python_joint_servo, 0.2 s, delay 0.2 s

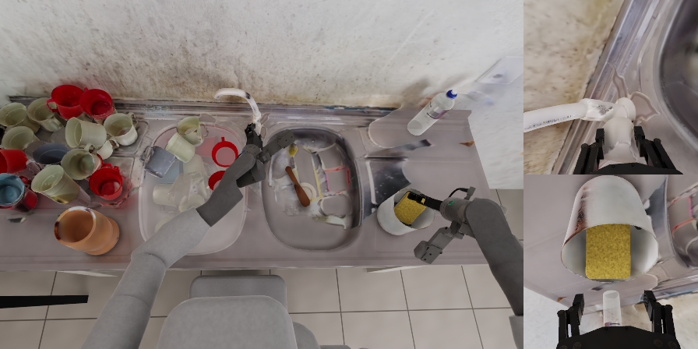R joints 51 107 -53 -109 -41 -47 44, 368 -518 286, 42 -17 -89, 39 92 1, 72. L joints -47 -2 54 -65 15 56 -8, 645 -50 169, 83 -12 -55, -53 -47 -70, 37. Camera 135 2 1046, 37 -7 -93, -1 -100 8
right.servo_j([0.882, 1.863, -0.931, -1.903, -0.712, -0.815, 0.772])
right.gripper.move(0.072)
left.servo_j([-0.817, -0.039, 0.946, -1.139, 0.255, 0.972, -0.132])
left.gripper.move(0.037)

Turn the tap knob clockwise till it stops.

left.servo_j([-1.020, 0.070, 1.312, -1.146, 0.386, 0.917, -0.410])
left.gripper.move(0.030)
